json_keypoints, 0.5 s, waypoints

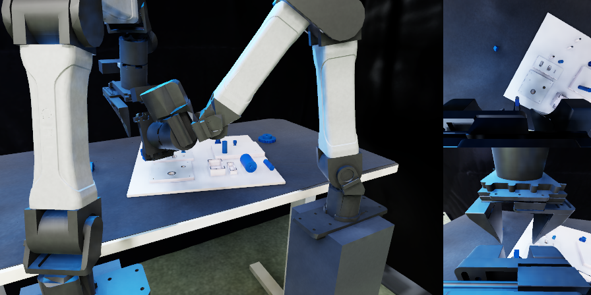R 285 77 94, 95 21 -25, 21 -98 1, 9. L 305 80 147, 24 5 -97, 21 -98 0, 60. Camera -364 195 344, 85 -40 -35, -43 -90 -1
{"right": {"points": [171.7, 52.6, 123.3, 282.2, 91.4, 93.7, 288.4, 63.1, 94.0]}, "left": {"points": [276.5, 73.7, 263.3, 313.2, 40.6, 146.8, 296.4, 119.1, 146.9]}}

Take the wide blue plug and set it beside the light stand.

{"right": {"points": [178.8, 55.4, 123.9, 290.6, 89.5, 95.3, 294.8, 69.9, 95.2]}}
